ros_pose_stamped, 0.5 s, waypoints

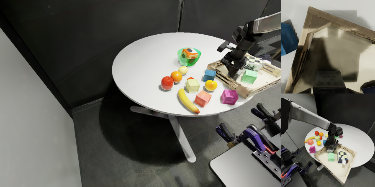R 415 -204 45, 15 6 -99, 35 -94 0, 71. Camera 37 514 559, 67 -23 -71, -40 -91 -8
pose: {position: {x: 0.4145, y: -0.2036, z: 0.0454}, orientation: {x: -0.981, y: -0.178, z: -0.079, w: 0.015}}
gripper: {position: 0.0710}

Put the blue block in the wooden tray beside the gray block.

pose: {position: {x: 0.4317, y: -0.2077, z: 0.1266}, orientation: {x: -0.976, y: -0.177, z: -0.126, w: -0.014}}
gripper: {position: 0.0679}
